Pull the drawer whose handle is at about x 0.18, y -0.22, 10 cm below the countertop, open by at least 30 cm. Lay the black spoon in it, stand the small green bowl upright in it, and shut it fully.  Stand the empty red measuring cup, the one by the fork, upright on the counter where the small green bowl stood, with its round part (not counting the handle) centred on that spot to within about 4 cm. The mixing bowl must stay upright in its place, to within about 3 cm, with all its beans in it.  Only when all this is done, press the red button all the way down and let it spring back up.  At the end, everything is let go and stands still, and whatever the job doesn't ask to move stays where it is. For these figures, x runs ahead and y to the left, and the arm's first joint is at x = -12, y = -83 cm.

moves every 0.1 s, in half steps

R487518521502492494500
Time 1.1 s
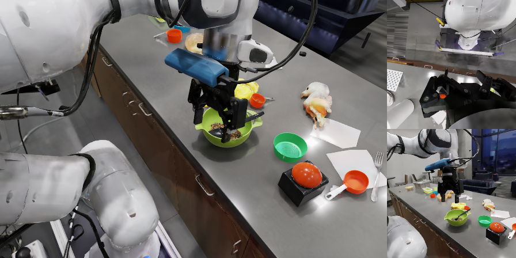C546 R509609352488594469437517576088e421554304

R476536540503484490500
R465552559507478485500
R457560569509474484500
R453564570511474481500
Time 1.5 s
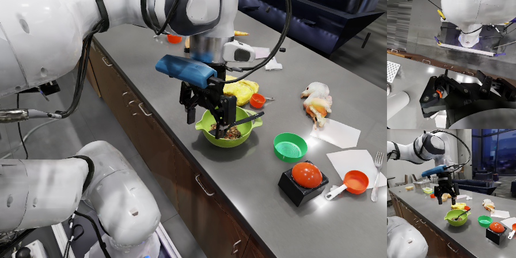C546 R505616360496595469430520568088e419556302

R454564569511476481500
R454564569513476479500
R456562567511478481500
R456562567511478481500
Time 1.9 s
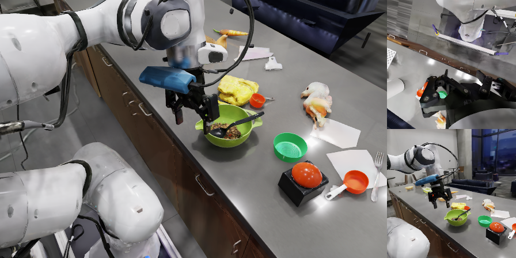C546 R499625371509596473423524559088e417560296

R456562567513478482500
R457562569513476482500
R457562569513476482500
R457562569513476482500
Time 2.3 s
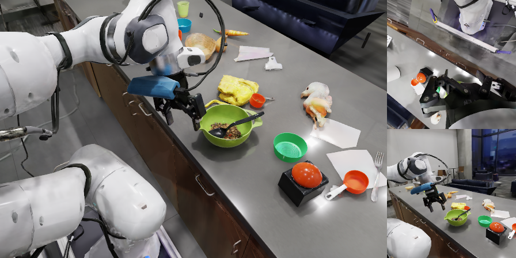C546 R493634381521595478417529548088e417562292

R456562567513478482500
R456562567511478484500
R457560569511478484500
R456562570511476484500
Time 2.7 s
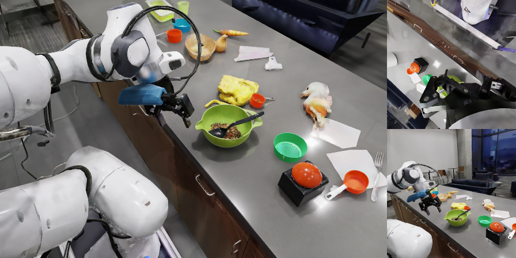C546 R487643391532594486415535539088e418562290

R456564573510476485500
R454566572509476487500
R453566573508476488500
R452566575508478488500
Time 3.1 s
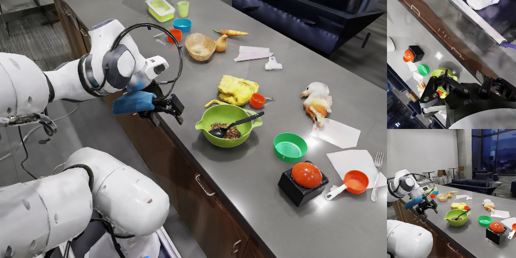C546 R481651401542591495414542528088e420560293

R450566573508478488500
R449566575508476488500
R453564573508476488500
R458562574507476485500
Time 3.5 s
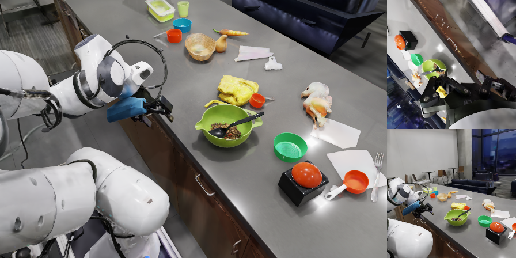C546 R473660411548587505413547518088e421556300

R462562575507476485500
R463562577506476484500
R459560578506476487500
R455558583506478487500
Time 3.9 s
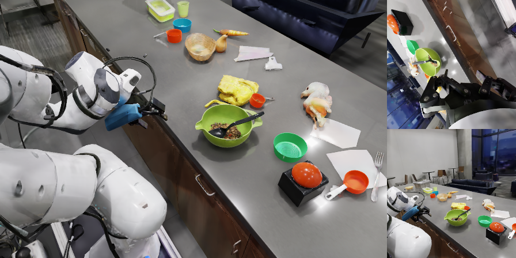C546 R468669421555582515417555508088e418554311

R453554586505478488500
R451554587506476490500
R450552586506476490500
R451552585508476488500
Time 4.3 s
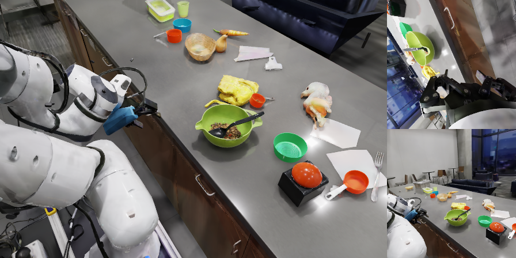C546 R461677432558577525420560499088e412556324

R451550585507476485500
R456546586509476484500
R460542587510476482500
R463540589511474478500
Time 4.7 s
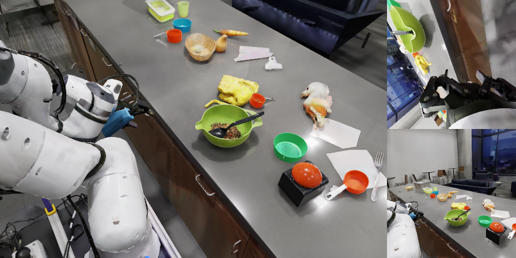C546 R453686442558574534424564490088e404562334

R463540589512474476500
R463542589512474476500
R463544592512474476500
R462546594512474476500
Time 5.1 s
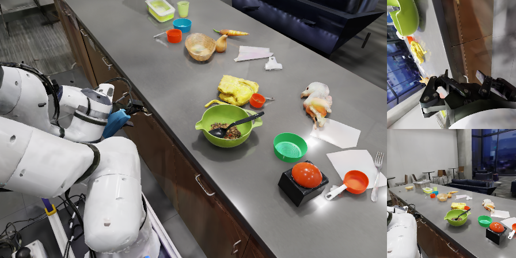C546 R446692452558568544431570483088e394574339

R462546594512472476500
R461546595512472476500
R461548595512472476500
R458550595512472476500
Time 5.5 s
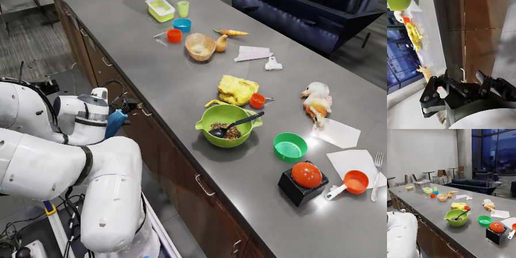C546 R439698463558561554440577477088e385589343

R458550593513472479500
R460546587511476481500
R468542578510478482500
R471536567509482487500
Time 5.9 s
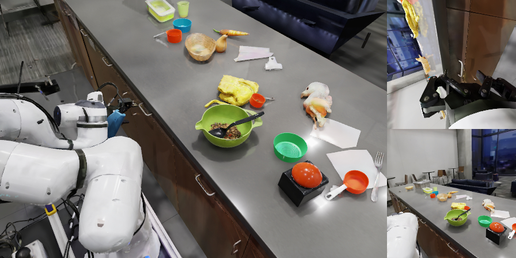C546 R433704473556554563450583474088e380603344

R476530559506484490500
R484524544505488494500
R486520538504490495500
R487518531505492497500
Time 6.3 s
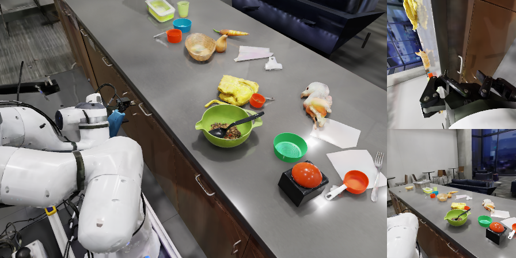C546 R431706478555550567455585473088e379611345

R487518531504492498500
R487518528504492498500
R488518529503492497500
R488518529503494497500
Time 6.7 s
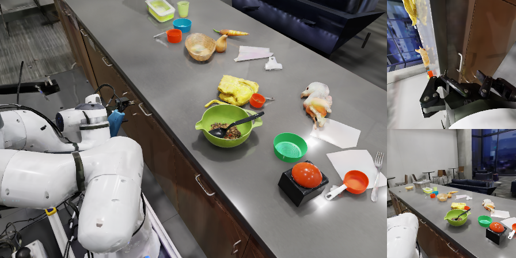C546 R429708480554548569457586473088e378614345

R489516525501494498500
R493514520
R497512516
R497512513
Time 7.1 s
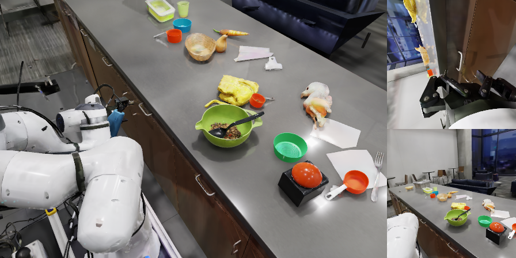C546 R428708482553548570459587472088e378616346

R498510511
R497510510
R499508510
R499506507
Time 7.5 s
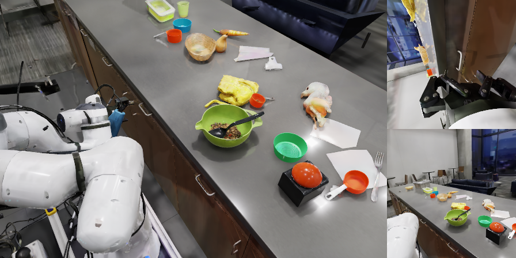C546 R428709483552548571458587472088e378617347

R499504504
hold
hold
hold
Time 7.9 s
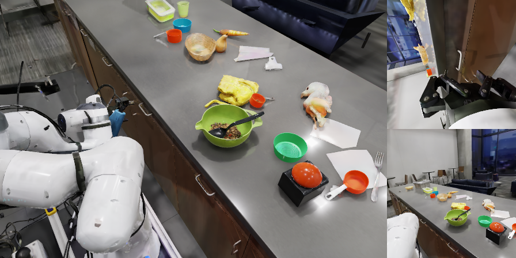C546 R428710483552548571458587472088e378618348

hold
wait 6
R518514516501500498460
R535532533501500498460
R551546551500500500460
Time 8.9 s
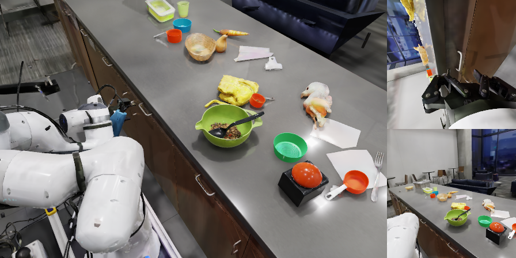C546 R430711484553548571459587472070e379620350

R554556562502500501462
R554556570502500501472
R539546562502498501482
R525538553502498501493
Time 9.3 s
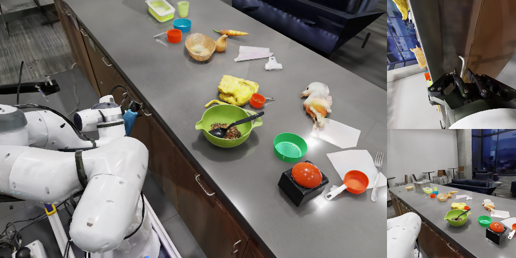C546 R439718492553548570459587472036e382627359

R508524536
R499514523
R494506513
R493504508
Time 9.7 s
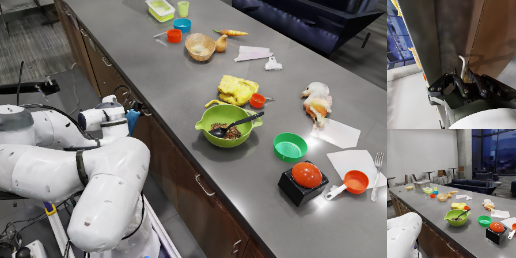C546 R439720495552548571459587472037e383630362

R498502506502500501463
R502502504502502501463
R504502501500500500466
R504500501500500500476
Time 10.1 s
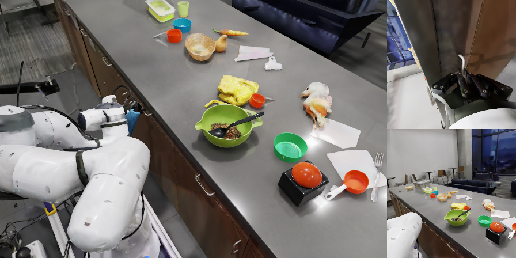C546 R439721496552548571458587473014e383630362

R503500500498500499486
R504498501498500499491
R504498501498500499491
R504498501498500499491
R504498501
R504498501
R504498501
R504498501
R479498485
R454498468
R430496453
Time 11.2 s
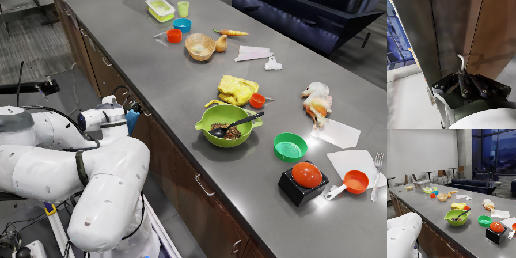C546 R438721495552547571458587473009e383630360

R404496436
R388498425
R380498421
R379498420
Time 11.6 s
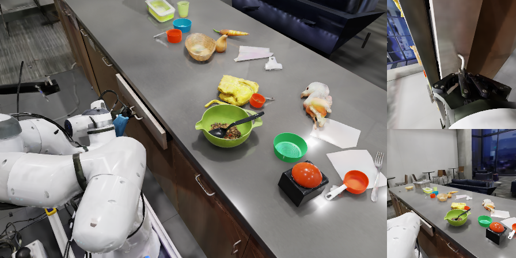C546 R429721489553546571460588474009e380629353

R385498422
R389498426
R392498429
R394498430
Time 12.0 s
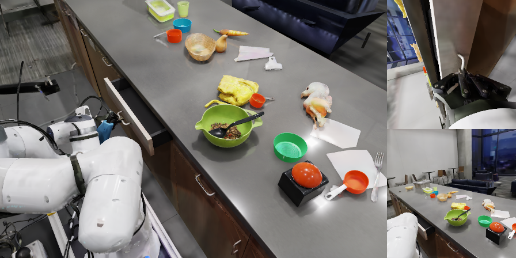C546 R414721479553546571460588474009e377624342

R394498430
R392498429e496446452
R392498429e497446455
R392498429
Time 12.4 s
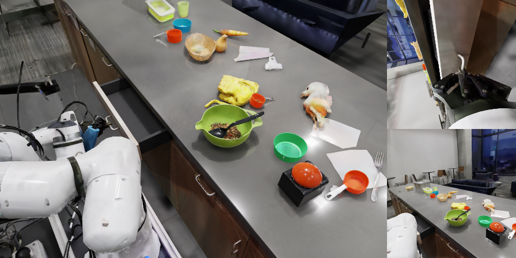C546 R401721471553546571460588473009e376620335

R392498429
R394498427
R395498429
R395498429
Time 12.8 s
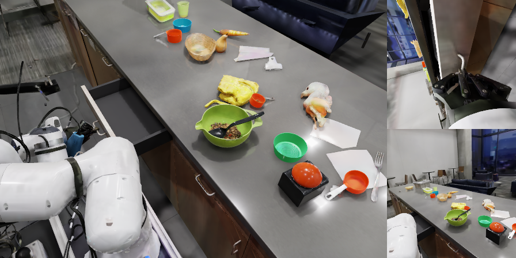C546 R389721463553546571460588473009e376617329

R397498430
R397498430
R406498435
R413498441
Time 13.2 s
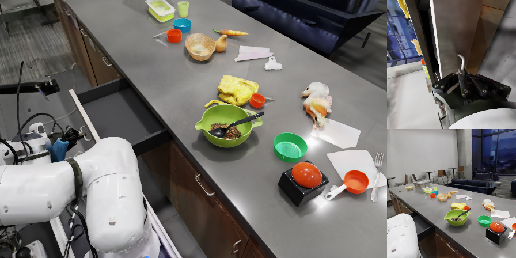C546 R376721455553546571460588473009e376615325

R433498453
R449498464
R465498476
R477498483
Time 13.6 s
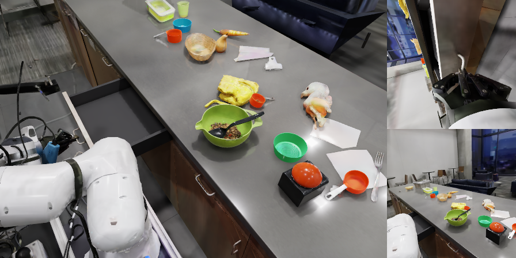C546 R371721451553547571460587473009e376614323

R483498486500502503536
R485498487500502503536
R485498487500502503534
R493496489500502503525
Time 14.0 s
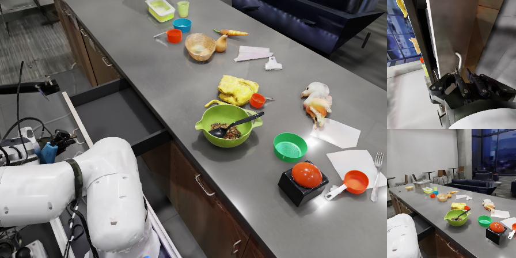C546 R368721450551547572459587472033e376614323

R502494491500502500515
R507492495500502500506
R507494498
R507496498
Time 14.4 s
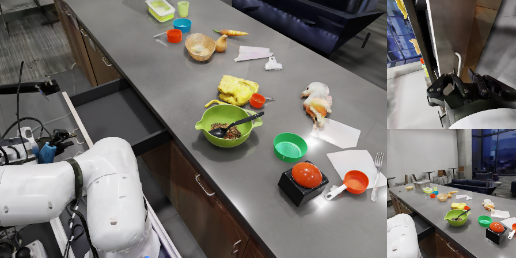C546 R368721450552548571458587473044e377614323

R507498498
R507498498
R504498498
hold
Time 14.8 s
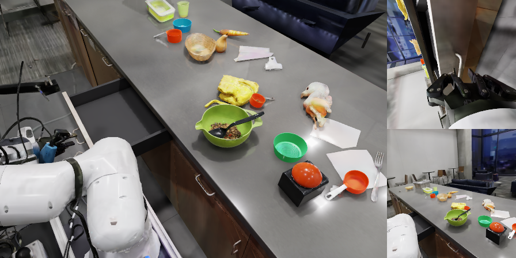C546 R369721449552548571458587473044e377613323

hold
R486482480500504503500
R473466461501508508500
R479442451501512511500
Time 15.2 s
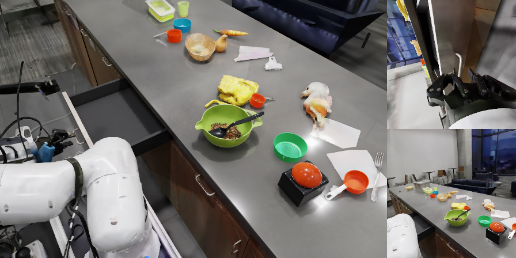C546 R367718448553548570456586474044e377610322

R490422447500514516500
R520398452500516518500
R545378457500520521500
R554390462500520518500
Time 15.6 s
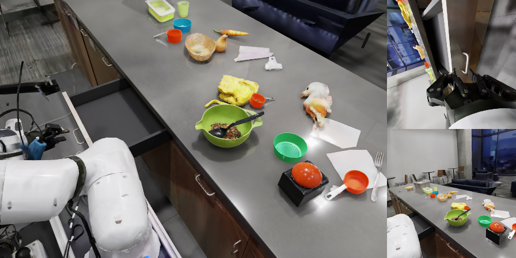C546 R368704443553551568448582478044e381598318

R548410462498516517500e539418457
R532448469498512511500
R517474477499506507500
R506492487
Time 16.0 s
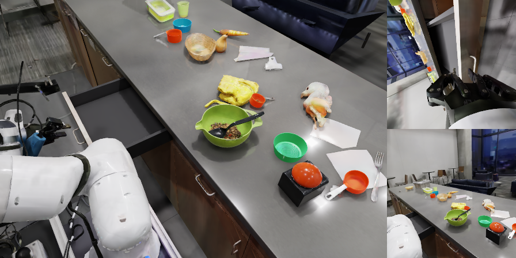C546 R373696439554555564442579480044e385588315

R501496493
R497496497
R496494499
R495492503
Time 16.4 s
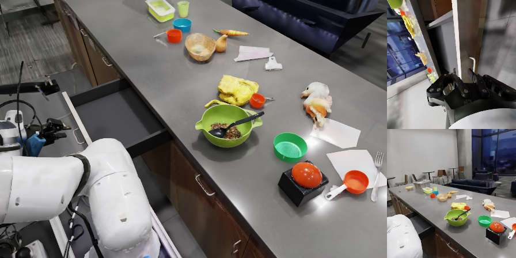C546 R373696438554556563441578481044e385588314

R496494505
R498498506
R499500507
R499502507
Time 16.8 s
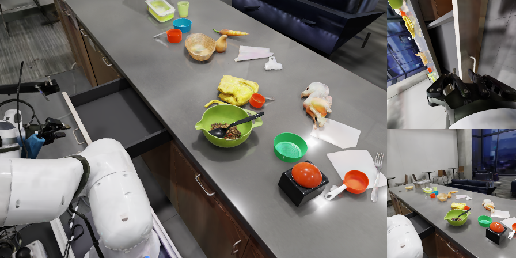C546 R373695438554555564441579481044e385589313

R499502507
R496502505
R495500503
R494500500
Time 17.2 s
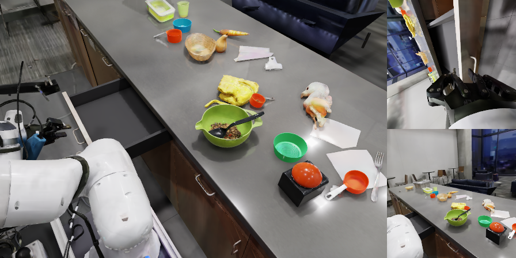C546 R373695439554555564442579481044e385590312

R494500500
hold
hold
hold
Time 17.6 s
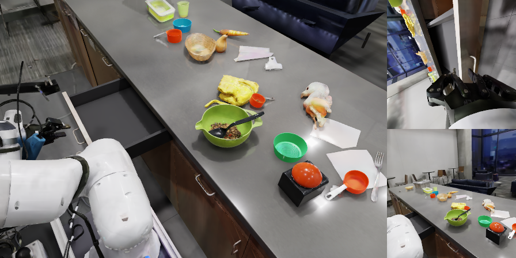C546 R373695439553555564442579481044e385590312

hold
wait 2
R531494503500510506500
R561486505502518510500
R587480506505524512500
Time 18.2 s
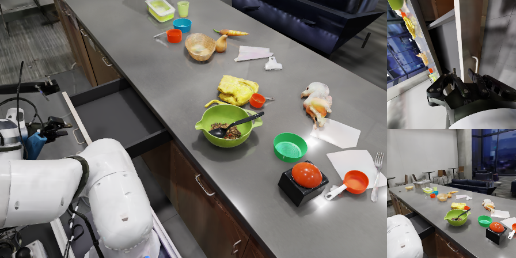C546 R376694440555555563440578485044e385589313

R602478503505528515500
R603478496507528519500
R600480491506528521500
R600480485505528522500
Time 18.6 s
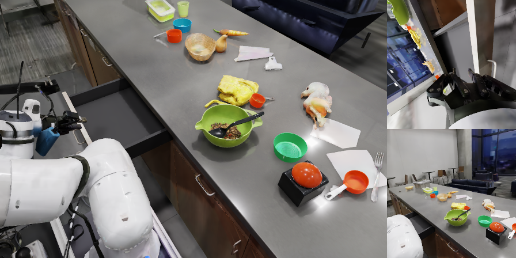C546 R391690444560555558434575497044e386587314

R601482481505528522500
R599482480506528524500
R599484477506528524500
R597484475506528524500
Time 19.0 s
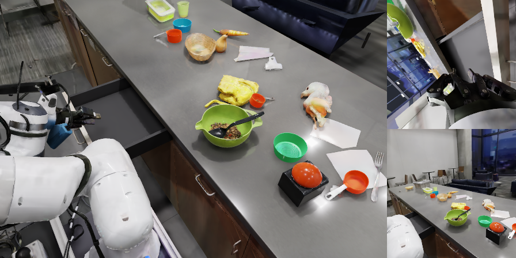C546 R406685445563558552429570509044e388582315

R596484474506528524500
R597486473506528524500
R596486471506528524500
R596488471505528522500
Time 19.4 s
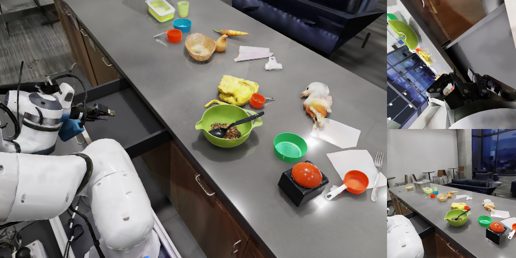C546 R418681445565560547426564521044e390578316

R594488470503528524500
R593490469505528525500
R591490467505528525500e536454507
R591492465506528524500e534456506
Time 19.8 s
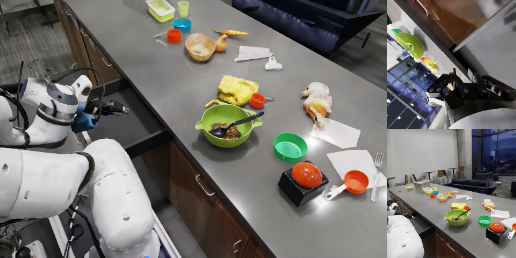C546 R435676444565565539424555536044e394573318

R589492463505528522500
R588492465503526521500
R588492465505526522500
R585494465505526522500
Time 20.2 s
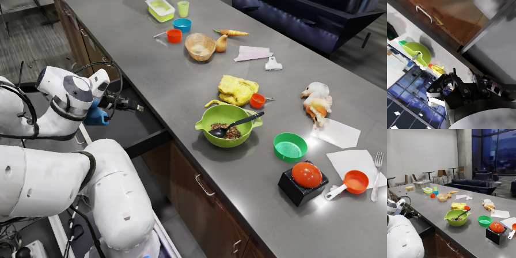C546 R450671442565568533426547549044e397569319

R585496465505526522500
R584496464505524522500
R584496464505524522500
R585496465502524523500
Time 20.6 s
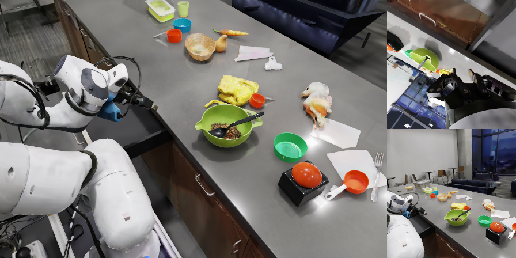C546 R464666440564572527431538561044e401565321

R584496467502524523500
R583498468502524523500
R583500471503524521500
R586502471503524521500
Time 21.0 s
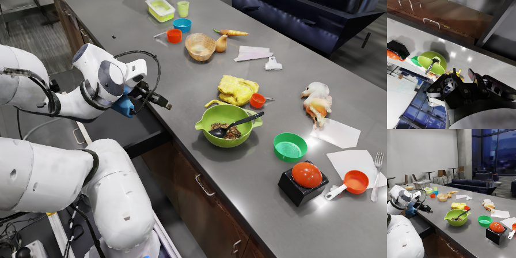C546 R477662437561576522436530571044e405561323

R589502473503524521500
R590504475505524522500
R590506477505526522500
R590510477505526522500
